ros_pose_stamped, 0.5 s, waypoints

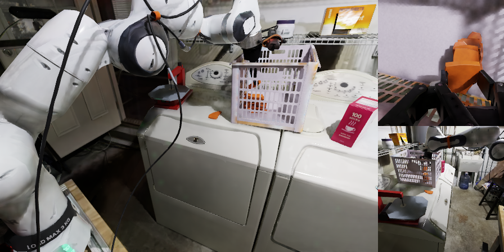R 855 -127 178, 34 -12 -93, -87 -41 -26, 44. Camera 44 -455 449, 62 58 -52, 67 -75 -4
pose: {position: {x: 0.8547, y: -0.1272, z: 0.1776}, orientation: {x: -0.822, y: 0.540, z: -0.177, w: 0.042}}
gripper: {position: 0.0445}

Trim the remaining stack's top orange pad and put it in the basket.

pose: {position: {x: 0.8547, y: -0.1285, z: 0.1542}, orientation: {x: -0.843, y: 0.508, z: -0.171, w: 0.034}}
gripper: {position: 0.0049}
